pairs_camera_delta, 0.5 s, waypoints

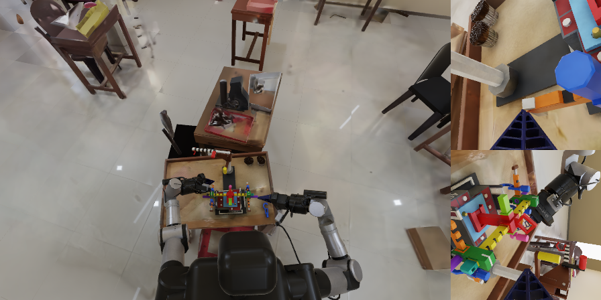R 176 249 1088, -87 5 50, -44 -56 -70, 0. L -76 197 1323, 79 -5 61, -5 99 15, 0. Camera 1338, -2 -50 -87

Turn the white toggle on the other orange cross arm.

R: position x=+0 y=+0 z=+0 | L: position x=+0 y=+12 z=-4 rotation rx=-0.2 ry=+0.1 rz=+0.3
